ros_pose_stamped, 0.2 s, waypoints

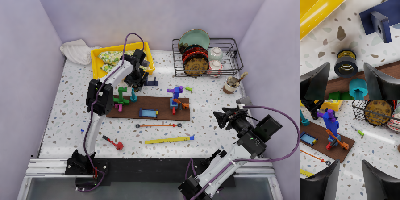R 190 -294 247, 88 42 -21, 43 -90 -1, 39. L 452 87 32, 22 -9 -97, -41 -91 -1, 61. Camera -159 8 966, 49 -1 -87, 0 -100 1
right_pose: {position: {x: 0.1902, y: -0.2935, z: 0.2474}, orientation: {x: -0.760, y: -0.170, z: -0.611, w: 0.140}}
right_gripper: {position: 0.0392}
left_pose: {position: {x: 0.4519, y: 0.0869, z: 0.0324}, orientation: {x: 0.970, y: -0.210, z: 0.119, w: 0.023}}
left_gripper: {position: 0.0614}

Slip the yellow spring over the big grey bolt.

right_pose: {position: {x: 0.1902, y: -0.2935, z: 0.2474}, orientation: {x: -0.760, y: -0.170, z: -0.611, w: 0.141}}
right_gripper: {position: 0.0401}
left_pose: {position: {x: 0.4528, y: 0.0859, z: 0.0376}, orientation: {x: 0.969, y: -0.210, z: 0.125, w: 0.025}}
left_gripper: {position: 0.0234}
